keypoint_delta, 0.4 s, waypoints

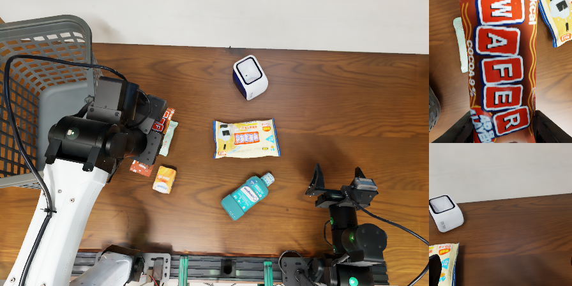R 313 630 165, 9 9 99, 100 3 -9, 97. L -137 564 211, 15 93 33, 93 -2 -38, 42. Camera 819, 1 94 35, 100 -1 0

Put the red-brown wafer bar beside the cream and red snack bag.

R500500500496499500504499500 L561626449503504473527502497
